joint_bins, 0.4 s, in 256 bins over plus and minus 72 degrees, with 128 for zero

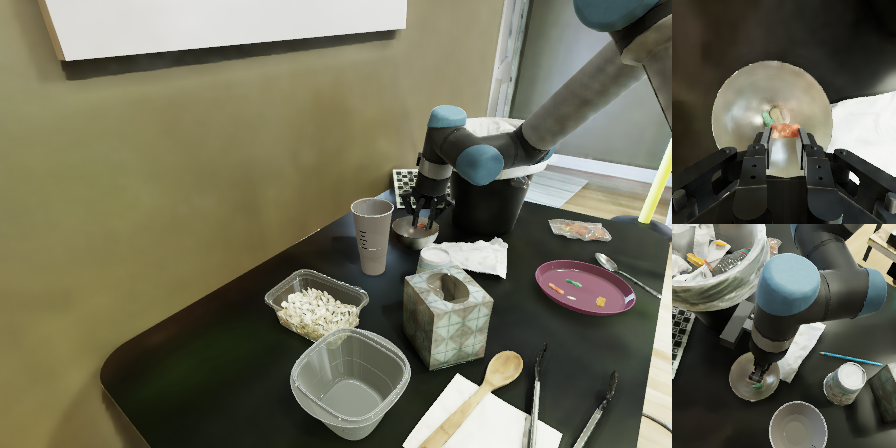R joints -206 -51 98 -150 -89 35, 677 -174 82, 20 -8 -98, -86 -50 -13, 23. Camera 207 598 553, 63 -62 -47, -71 -70 -4

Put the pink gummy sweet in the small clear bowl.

128 132 128 124 128 128 1
